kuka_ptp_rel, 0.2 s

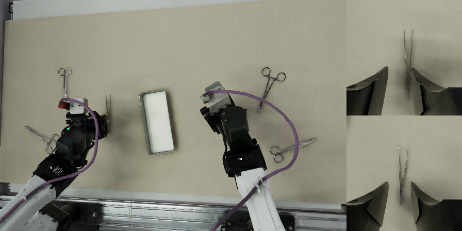R joints 14 89 38 8 -13 -11, 350 -183 53, 64 40 -66, 52 -85 -1, 37. L joints -27 83 34 4 -22 -20, 325 197 57, 76 3 -65, 4 -100 -1, 39. Camera 306 -198 865, 3 18 -98, 0 -98 -18

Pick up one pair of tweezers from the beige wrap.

R: PTP_REL {A1 0.45, A2 2.33, A3 -0.26, A4 2.90, A5 1.20, A6 0.98}
R: GRIP(25.6)
L: PTP_REL {A1 -1.41, A2 2.40, A3 -0.11, A4 2.00, A5 -1.31, A6 -1.16}
L: GRIP(25.9)
